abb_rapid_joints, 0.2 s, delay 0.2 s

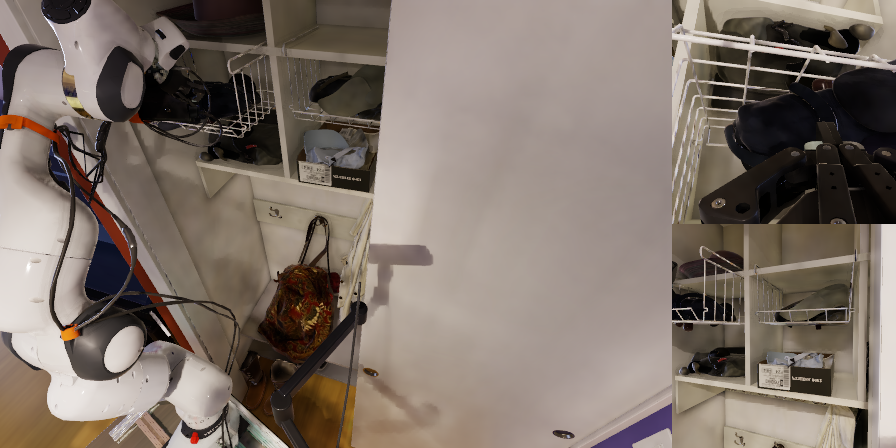R joints 9 -29 10 -81 12 100 -6, 377 226 285, 64 37 -67, -50 86 -1, 0. Camera -68 -495 575, 62 42 -66, 57 -82 0
MoveAbsJ [9.4,-29.4,10.3,-80.6,12.0,100.0,-5.9], vmax, fine, tool0;
g_MoveTo 0.4;

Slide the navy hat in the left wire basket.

MoveAbsJ [10.1,-29.8,10.7,-85.9,12.0,101.6,-6.2], vmax, fine, tool0;
g_MoveTo 0.3;
